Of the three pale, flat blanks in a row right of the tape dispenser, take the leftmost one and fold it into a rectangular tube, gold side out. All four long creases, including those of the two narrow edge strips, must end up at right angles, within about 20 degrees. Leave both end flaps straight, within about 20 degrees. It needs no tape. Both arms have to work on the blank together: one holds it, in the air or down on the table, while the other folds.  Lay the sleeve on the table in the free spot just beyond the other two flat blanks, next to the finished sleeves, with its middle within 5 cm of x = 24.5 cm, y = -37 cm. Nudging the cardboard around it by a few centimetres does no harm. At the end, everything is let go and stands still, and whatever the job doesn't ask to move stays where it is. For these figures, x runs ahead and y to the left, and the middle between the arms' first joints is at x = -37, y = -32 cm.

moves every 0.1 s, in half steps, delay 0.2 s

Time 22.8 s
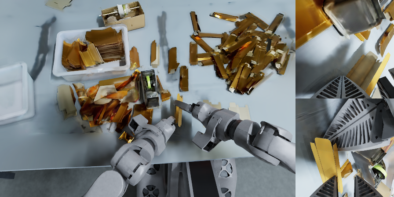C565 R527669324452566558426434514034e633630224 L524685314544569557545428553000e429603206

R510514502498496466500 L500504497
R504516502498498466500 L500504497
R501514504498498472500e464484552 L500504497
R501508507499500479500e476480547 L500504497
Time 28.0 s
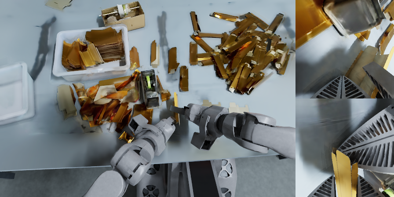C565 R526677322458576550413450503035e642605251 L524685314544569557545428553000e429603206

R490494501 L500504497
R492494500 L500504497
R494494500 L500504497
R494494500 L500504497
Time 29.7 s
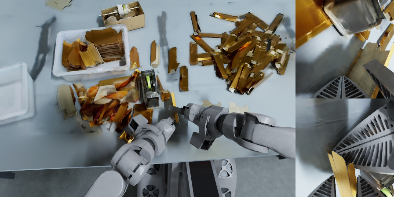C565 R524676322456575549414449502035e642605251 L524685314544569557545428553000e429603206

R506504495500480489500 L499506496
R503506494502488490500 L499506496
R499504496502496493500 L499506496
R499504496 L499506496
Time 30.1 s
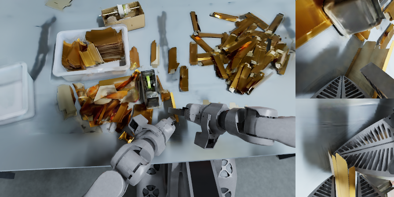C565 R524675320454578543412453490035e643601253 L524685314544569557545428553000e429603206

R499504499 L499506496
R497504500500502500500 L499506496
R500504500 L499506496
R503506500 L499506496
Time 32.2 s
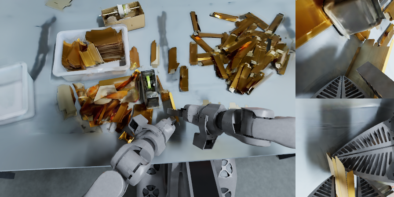C565 R523676320455578543411455490035e642601254 L524685314544569557545428553000e429603206

R510490507495488518500 L499506496
R510486510495488518500 L499506496
R512480519498494524500 L499506496
R510474523496500531500 L499506496
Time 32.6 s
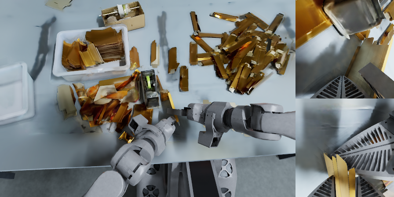C565 R523675320442573537419443484035e648600251 L524685314544569557545428553000e429603206

R512488513495502518500 L499506496
R510500505 L499506496
R499496501 L499506496
R499494501 L499506496
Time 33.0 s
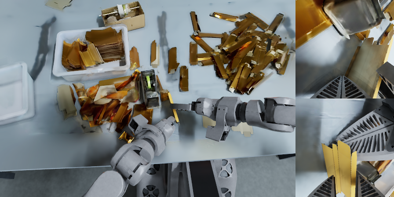C565 R524672323433565536427433486035e652599248 L524685314544569557545428553000e429603206

R497494500 L499506496
R496492501 L499506496
R497496500 L499506496
L499506496
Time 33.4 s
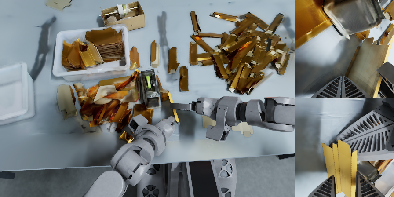C565 R524672323433565536427433486035e652599248 L524685314544569557545428553000e429603206

L499506496
L499506496
L499506496
L499506496
L499506496
R500500500500500500493 L499502499
R500500503500500500493 L500498500
R501500501 L500494500
L497492500
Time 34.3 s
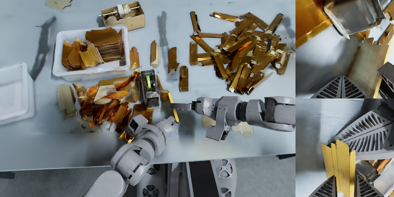C565 R524672323433565536427433486029e652599248 L524685314544569557545428553000e429603206

R504498502 L493486498
R504498502 L490480495
R507500502 L485478490
R508500503 L478474485
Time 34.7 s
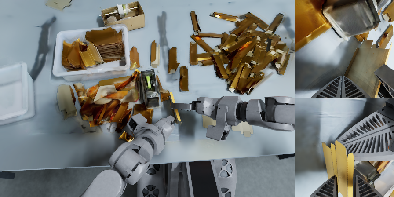C565 R525672323433565536427433486028e652599247 L523682314544570557545428553000e428601206

R513500505 L482476481494516503500
R515502505 L491482476491530505500
R518504508 L489482485494536508500
R518506508 L496482490494536508500
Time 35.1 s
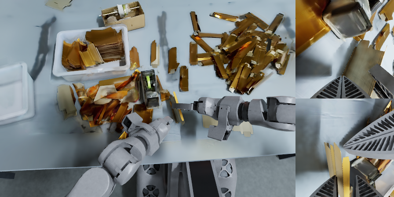C565 R526672323433565535427433486028e653598247 L520678311548571551549430552000e425594206

R521510508 L500478500494536508500e501486545
R522512507 L506478503495536507500e508500553
R523518504 L517474512497536506500
R521522502 L521476516497536506500
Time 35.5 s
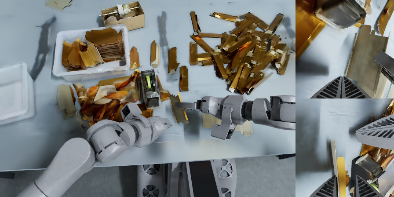C565 R529672324432565536428432486028e654598246 L520677306555578530567437539000e424588216

R517522498 L525470524500528503500
R511516498 L523472525501520501500e515490557
R509514497 L521482516500516500500e509480548
R509514497 L510478523503510500500
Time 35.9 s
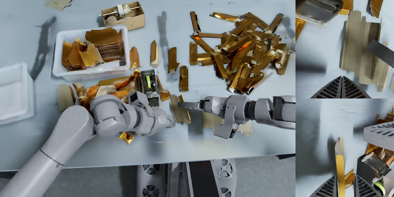C565 R532674325433564536428432485028e655598245 L524677306557581516576441528000e427590226

R507514496 L509484516501510501500
R507512496 L510492505500508500500
R507512496 L510490507e497472517
R509516497 L506494503e494464514
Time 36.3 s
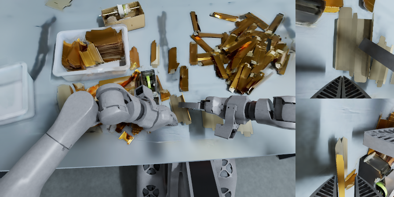C565 R532675325433564536428432485028e655598245 L526675308557582510579443521000e429587234

R509514497 L494482520
R507512496 L500488511
R506510497 L503494503
R504510496
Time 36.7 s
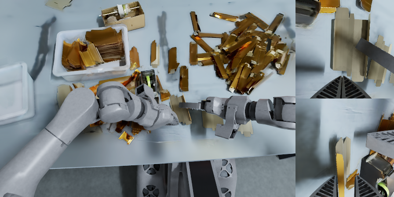C565 R533676326433564536428432485028e655598244 L526675308557582510579442520000e429584236

R504510496 Le498486504
R503510494 Le498486504
R503506497 L497492508
hold
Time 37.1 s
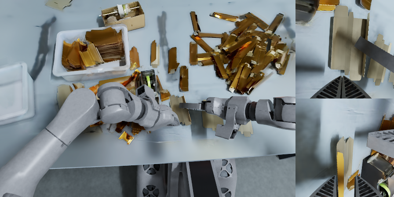C565 R533677325433565536427433485028e655598244 L527675307557581510579442521000e429584236

hold
hold
hold
hold
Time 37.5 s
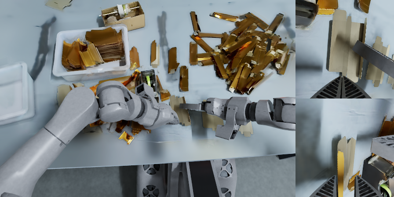C565 R534677325433565536427433485028e655598244 L527674308557581510579442521000e429583236

hold
L503516500500504500500
L506530500500510500500
L511534503500510500500
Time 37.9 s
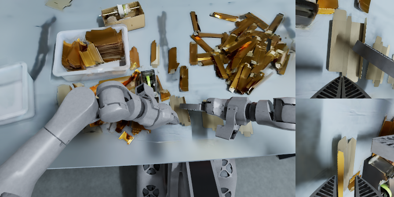C565 R534677325433565536427433486028e655598244 L527675308557581510579442521000e429583237

L517524503
L515520502e508502514
L511520500e507496513
L499506514
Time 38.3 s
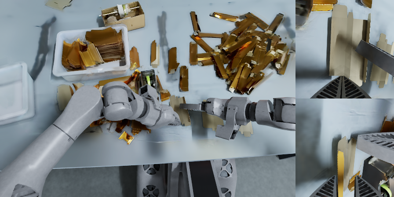C565 R534678325433565536427433486028e655598244 L530681307559581506579441517000e432586240

L495508510
L496512504
L497512500
L497512500
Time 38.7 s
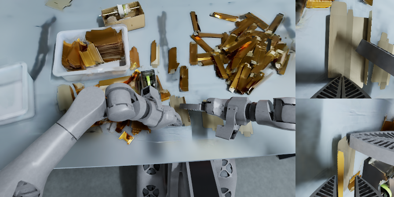C565 R534678325433565536427433486028e655598244 L531682309558581507579441517000e432586241

L496512498
L497512497e500492506
L497514497e500492506
L493504510
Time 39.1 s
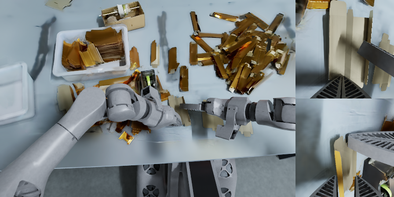C565 R534678325433565536427433486028e655598244 L531683308559581507579441517000e432586242

L494506505
L493508504
L493508501
L494508500
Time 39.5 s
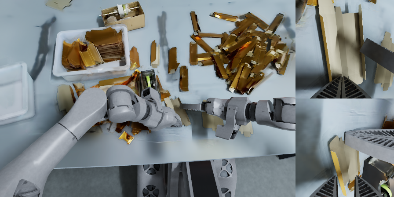C565 R534678325433565536427433486028e655598244 L531684308558581507579441517000e432586242

L494508500
L494506500
L496506498
L494506497
L496506498
L497504497
L497504497
L497504497
L499502499
hold
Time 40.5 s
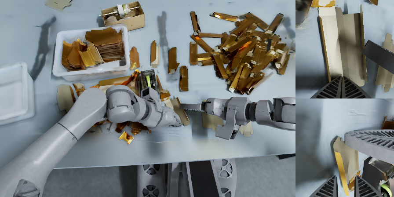C565 R534678325433565536427433486028e655598244 L530685309558581508579441517000e432585242

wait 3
L496502498500488500500
L494504497500476500500
L492504494499472501500
L490506493499472501500
L492506494499482501500
L493506495497494500500
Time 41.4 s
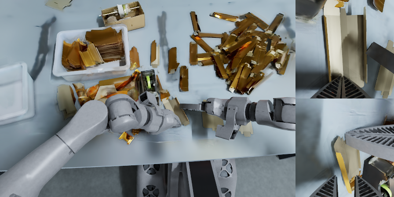C565 R534678325433565536427433486028e655598244 L530685309556581518575441530000e429584237

L494504497
L494504497
L494504497
L494504497
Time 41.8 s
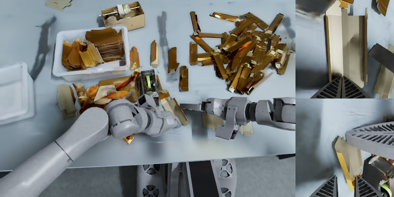C565 R534678325433565536427433486028e655598244 L529685308556581519574441532000e428584235

L494504497
L494504497
L494504497
L494504497
L494504497
L494504497
L494504497
R507500499 L502504496499510501500
R516502496500502500500 L506504495499520501500
R519502494500504500500 L512504495499526501500
R500500500500500500500 L500500500500500500500
R500500500 L500500500500500500500
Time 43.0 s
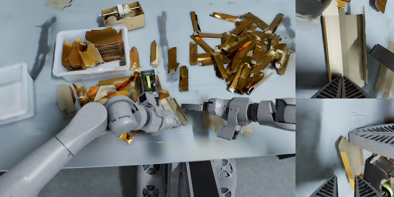C565 R536678324433565536427433486028e656598243 L529684309556581516577442527000e429584236

L506496503
L503496503
L503496503
L504496502
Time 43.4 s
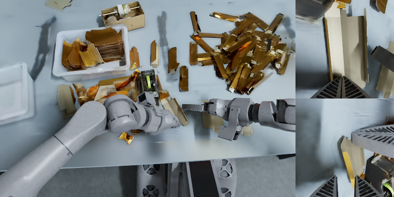C565 R536678325433565536427433486028e656598243 L529685308556581515577442527000e429584236

L504496502
L503496503
L503498503
R500500494
R498500489 L500500500
R499502487 L500500494500508500500
R502504487 L502502487500516500500
R502506487 L501500483500522500500
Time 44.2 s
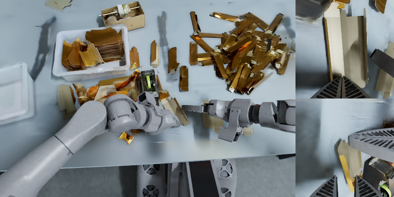C565 R535677323433565536427433485028e657598242 L529685308556581515577442526000e429584237

R500504489 L501500483500524500500
R502504493 L499500490500516500500
R502504496 L500500492500512500500
R502504493 L499500490500512500500
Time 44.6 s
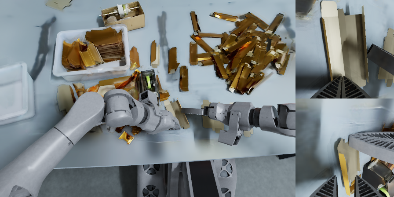C565 R535677320433565536427433485028e658598241 L529685305558581507580442515000e431585240

R502504493500500500500 L499500490500514500500
R502504496 L499500493500512500500
R500504497 L499500493500512500500
R500504497 L499500490500512500500
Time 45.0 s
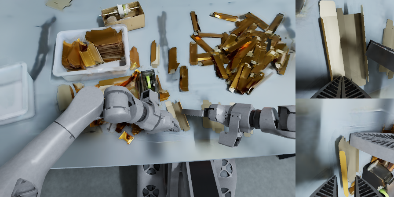C565 R535677319433565536427433485028e658598240 L529685303558581502581442508000e432585242

L499500493500506500500
hold
hold
hold
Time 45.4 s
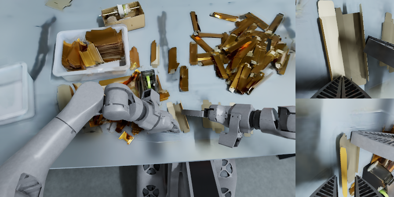C565 R535678319433565536427433485028e658598240 L529684302558581498581442504000e433585244

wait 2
R497500500501496499500 L500504500
R496500498501494499500 L500504500
R489498497 L500504500
R483498497 L499506501
R482492498 L497506500
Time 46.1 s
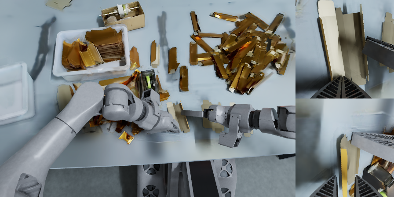C565 R535678318432565535427433484028e658598241 L529685302558581499581442504000e433585244

R485484498 L497504500
R482480498 L497504500
R482480501 L497504500
R486482505 L497504500
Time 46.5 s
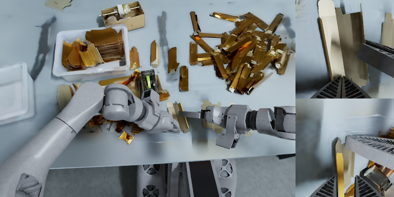C565 R532677317433566534427434483028e657598242 L529685302559581499581441504000e433585244

R486486505 L497504500
R486486505 L497504500
R487488504 L497504500
R487490504 L497504500
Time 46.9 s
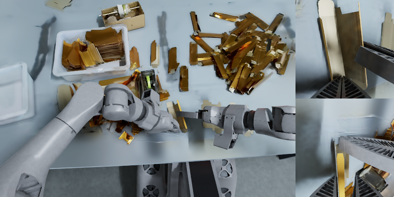C565 R529676317433566534427434483028e656599243 L529685302559581499581441504000e433585244

R487490504 L497504500
R486492502 L497504500
R490492504 L497504500
R491494503 L497504500
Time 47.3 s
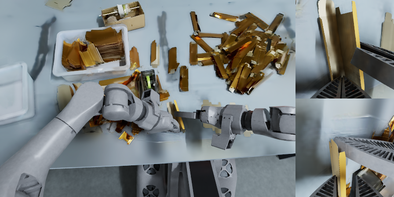C565 R527675316432565534427434483028e655599243 L529685302559581499581441504000e433585244

R494494503 L497504500
R494494503 L497504500
R496494504 L497504500
R497496503 L497504500
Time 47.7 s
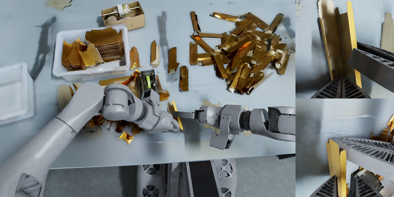C565 R526675316432565534427434483028e655599244 L529685302559581499581441504000e433585244

R497496503 L497504500
R497494503 L497504500
R497494503 L497504500
R497496503 L497504500
L497504500
L497504500
L497504500
L497504500
L497504500
L497504500
L500502500
L500498500
R503512497500496500500 L499496499
R503524494500494500500 L497494500
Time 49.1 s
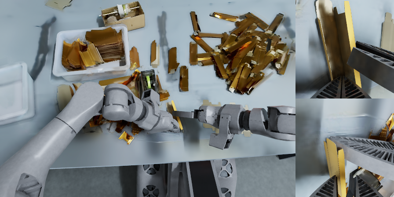C565 R526675317432565534427433483028e654599244 L529685302559581498581441504000e433585244

R505528493 L499490499
R503528489 L499486496
R503524489 L501484486
R503520492 L502486476
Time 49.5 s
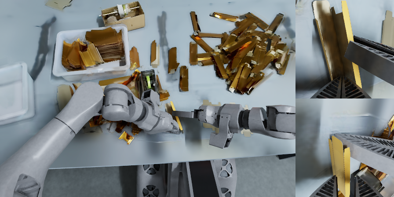C565 R526677317431564533428433481028e654600244 L528684301558581498581442503000e432584243

R505514493 L499482482499488496500
R507512493 L497476494499476493500
R509510495 L494478497499472493500
R510510493 L492480494497472491500
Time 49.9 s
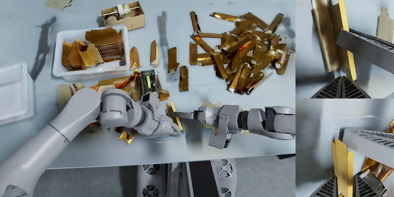C565 R526678317431564533429433481028e654600244 L528680298560580503579440509000e429580237

R510510493 L490480495497472491500
R510508493 L490480495497472491500e482468451
R514506495 L493490495499484496500e490486468
R517504498 L495514480494494500500
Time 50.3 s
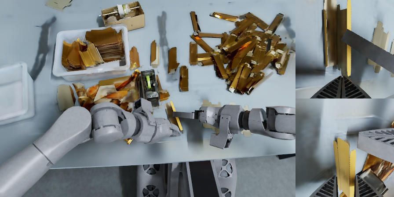C565 R527678317431564533428433481028e654600244 L527675298563576513573435522000e425575230

R520504498 L500502497
R517506498 L501496504
R514506498 L501494504
R513506496 L503494503e500516492
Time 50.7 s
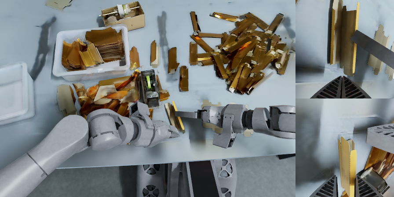C565 R529678317431564533428433481028e655599243 L526676296563576515572435527000e423573226

R514506498 L503498503e502520490
R511506498 L505512485
R511508498 L500498500
R513508499 L498494507
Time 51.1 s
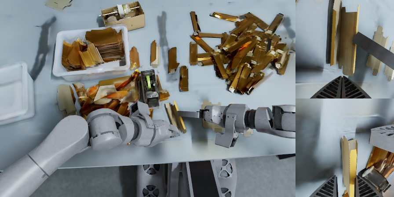C565 R531678318431564533428433481028e656599242 L527676297563576515571435527000e423575225

R513508499 L498496504e500522489
R509508497 Le500522489
R507508496 L502512487
R506508495
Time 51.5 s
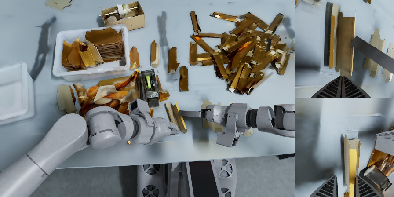C565 R532678318431564533428433481028e657598242 L527674298563576516571435527000e423576225

R504508496 L497494508
R503506494 L500496506
R503504497 L499502499
hold
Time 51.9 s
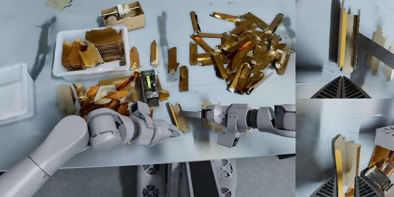C565 R533678318431565533428433481028e657598242 L527675297563576515571435527000e424577224

hold
hold
hold
L510516507
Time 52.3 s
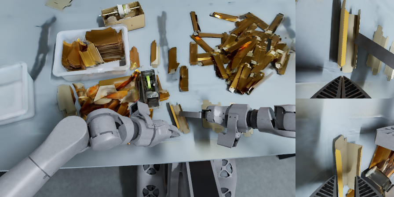C565 R533679318431565533428433481028e657598242 L527675297563576515571435527000e424578224

L519528512500498500500
L521518508
L518514511e509540497
L515518513e511544498
L521518502
